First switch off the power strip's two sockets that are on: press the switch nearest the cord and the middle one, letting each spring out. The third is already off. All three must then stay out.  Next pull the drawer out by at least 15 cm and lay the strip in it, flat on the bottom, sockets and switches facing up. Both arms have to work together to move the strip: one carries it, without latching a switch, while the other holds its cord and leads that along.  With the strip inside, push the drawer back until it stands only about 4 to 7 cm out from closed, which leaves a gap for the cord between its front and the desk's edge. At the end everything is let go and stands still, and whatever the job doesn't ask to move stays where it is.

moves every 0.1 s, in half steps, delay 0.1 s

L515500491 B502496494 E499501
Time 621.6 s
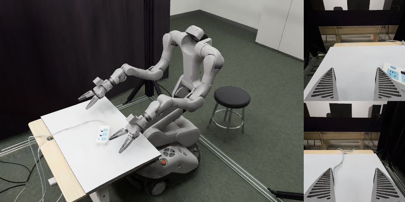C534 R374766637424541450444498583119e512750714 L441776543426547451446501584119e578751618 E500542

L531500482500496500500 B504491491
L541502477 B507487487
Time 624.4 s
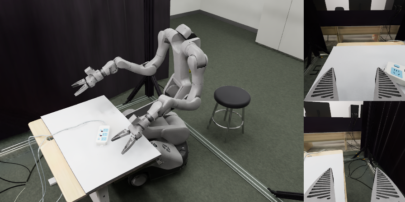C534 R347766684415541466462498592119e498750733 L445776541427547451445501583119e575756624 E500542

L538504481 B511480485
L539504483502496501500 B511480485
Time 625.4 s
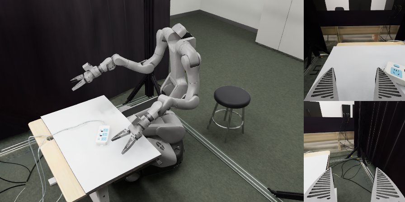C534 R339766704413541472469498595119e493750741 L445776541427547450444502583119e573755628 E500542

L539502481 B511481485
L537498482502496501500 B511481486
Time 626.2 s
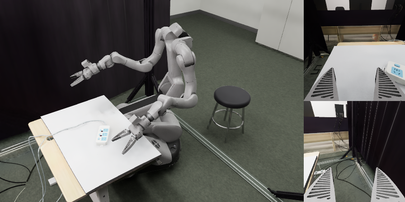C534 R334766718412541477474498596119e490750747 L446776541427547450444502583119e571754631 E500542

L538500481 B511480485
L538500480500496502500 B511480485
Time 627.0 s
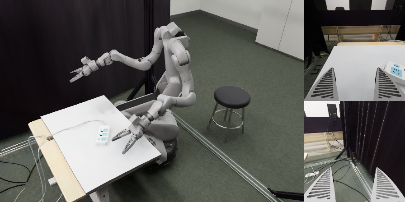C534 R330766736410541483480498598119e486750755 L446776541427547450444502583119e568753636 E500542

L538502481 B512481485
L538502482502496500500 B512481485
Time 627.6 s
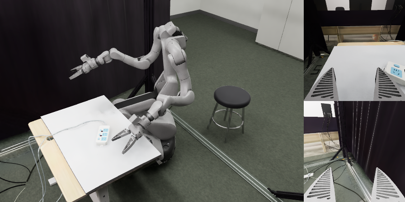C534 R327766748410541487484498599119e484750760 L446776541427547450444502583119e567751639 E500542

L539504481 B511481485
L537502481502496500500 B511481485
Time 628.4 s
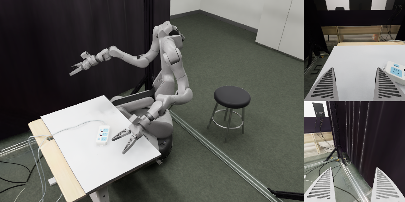C534 R324766764409541492490498599119e482750767 L446776542427547450444502583119e563749643 E500542

L540504479502496500500 B511481485
L523502490 B509485490
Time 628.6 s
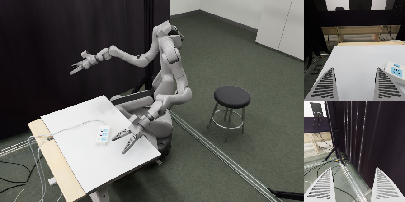C534 R323766768409541493492498600119e481750769 L446776541427547450444502583119e562748644 E500542

L508504499 B506490494
B504494497
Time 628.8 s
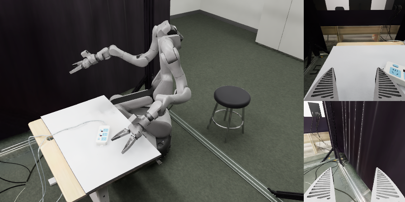C534 R323766771409541494493498600119e481750770 L444776543427547451444501583119e561748645 E500542

hold
hold
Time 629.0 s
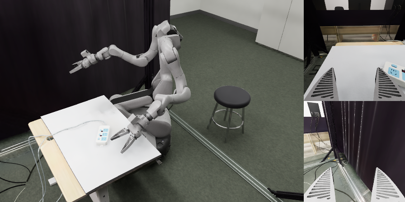C534 R322766772409541494493498600119e480750770 L444776543427547451445501583119e561748645 E500542

hold
hold
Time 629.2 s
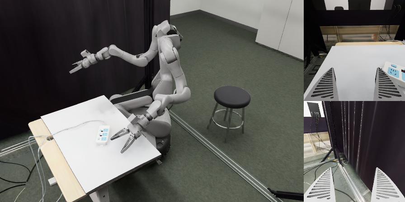C534 R322766772409541494493498600119e480750771 L444776543427547451445501583119e561748645 E500542

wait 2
L493498514500504498488
L486498529500508496488
L471496560502520492461
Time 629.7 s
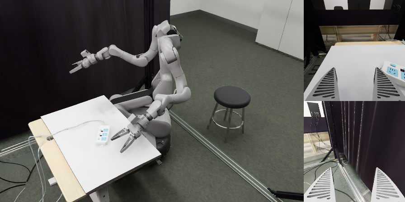C534 R322766772409541494493498600119e480750771 L443776546426548453447502585106e562747644 E500542

L461496582503528490467
L455498596503532486460
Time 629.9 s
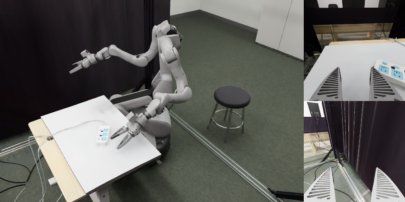C534 R322766772409541494493498600119e480750771 L439776554424551461455502589068e563745642 E500542

L452502605503534484470
L452504605503536484460
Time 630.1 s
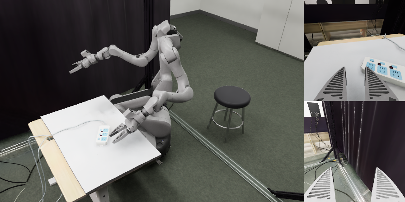C534 R322766772409541494493498600119e480750771 L435776562422555468463502593047e564743638 E500542

L454508600503534486478
L463508580503528488485
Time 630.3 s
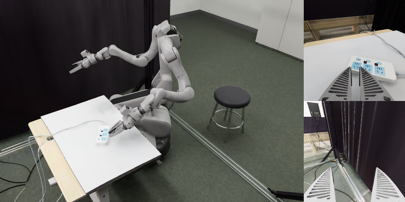C534 R322766772409541494493498600119e480750771 L429777575422560481478502598014e563740632 E500542

L470506566503522490494
L480506543500514494491
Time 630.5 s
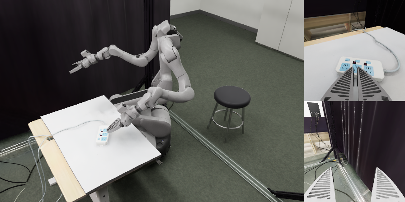C534 R322766772409541494493498600119e480750771 L426778582423563488487502599004e562738628 E500542

L486504527500508496500
L493502514
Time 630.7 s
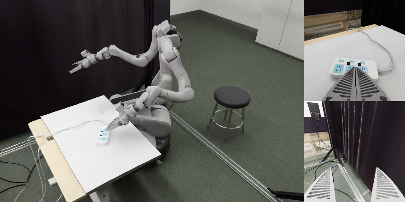C534 R322766772409541494493498600119e480750771 L425778584423563490489502599000e561737627 E500542

L498500506e503490490
L498500504e504492492
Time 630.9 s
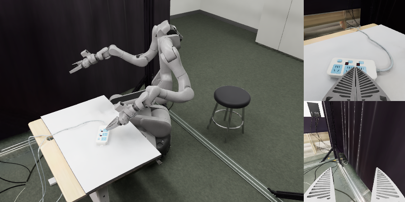C534 R322766772409541494493498600119e480750771 L424778586423564492490501600000e561736626 E500542

L502502496
L500500496
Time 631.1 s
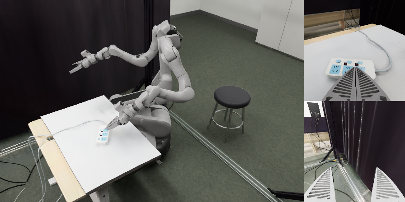C534 R322766772409541494493498600119e480750771 L424779586424564492490501600000e561736626 E500542

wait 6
L465500508
L431500518
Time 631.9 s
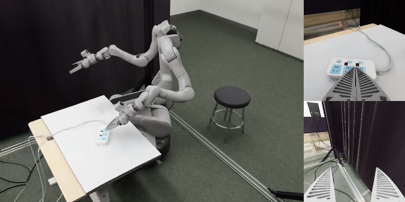C534 R322766772409541494493498600119e480750771 L422779586424564491490502599000e559736625 E500542

L429502518
L445502509
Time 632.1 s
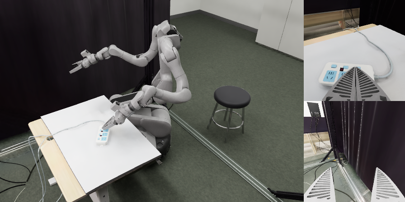C534 R322766772409541494493498600119e480750771 L414780589424564492491502600000e553738623 E500542

L478508503
L500510500e508494496
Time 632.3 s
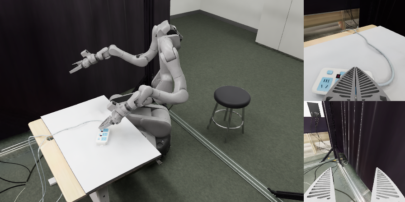C534 R322766772409541494493498600119e480750771 L411780589424564492490502600000e551739623 E500542

L508514500e516490497
L512516501
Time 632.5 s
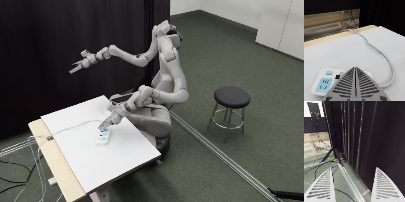C534 R322766772409541494493498600119e480750771 L412781589423564491490502599000e551738622 E500542

L510516503
L510518505
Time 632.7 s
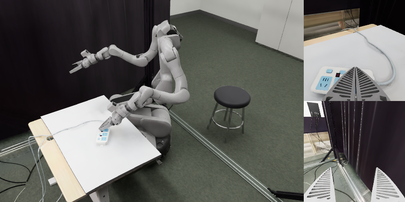C534 R322766772409541494493498600119e480750771 L412782589423564491490502599000e553738622 E500542

L512522505
L514526505
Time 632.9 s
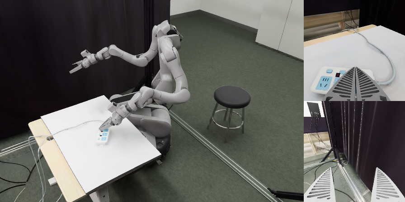C534 R322766772409541494493498600119e480750771 L412782589422562491490503600000e554738623 E500542

L514526505
L514526505
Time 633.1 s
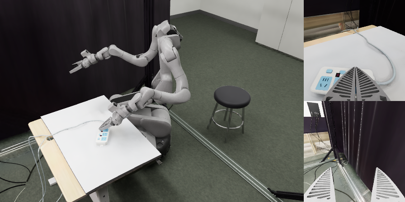C534 R322766772409541494493498600119e480750771 L412782589422562491491503600000e554738624 E500542

L500498500502500494500
L488470495502500494500
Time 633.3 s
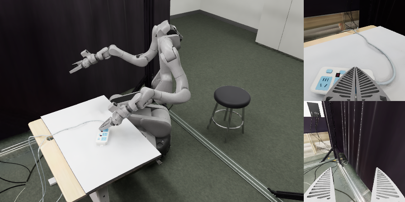C534 R322766772409541494493498600119e480750771 L412782589422562491491503600000e554738623 E500542

L490474467
L493484446
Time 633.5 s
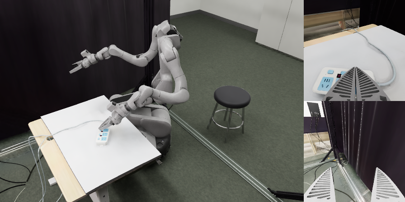C534 R322766772409541494493498600119e480750771 L412780587424564491490502599000e552737621 E500542

L499502448
L500508460e503474478
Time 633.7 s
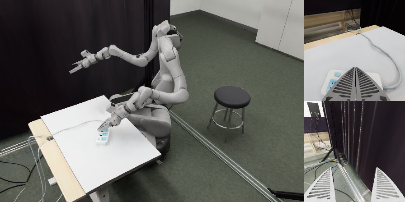C534 R322766772409541494493498600119e480750771 L411779581424564491490502600000e550734618 E500542

L505512482e509482488
L510514497
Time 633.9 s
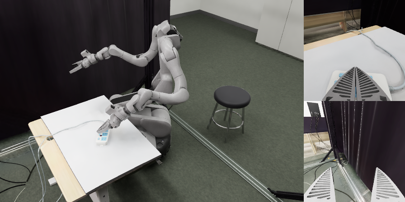C534 R322766772409541494493498600119e480750771 L411780578424564491490502600000e551732616 E500542

L508514506
L508514506
